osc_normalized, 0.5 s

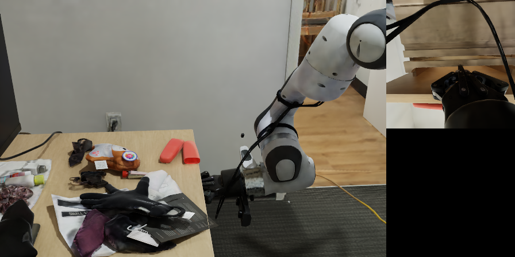R 658 -376 -64, 98 7 -17, -7 100 3, 0. Camera 559 686 605, 5 -91 -42, -100 -6 0

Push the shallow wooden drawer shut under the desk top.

[-0.004, 0.007, -0.010, 0.001, -0.003, -0.012, 1.00]
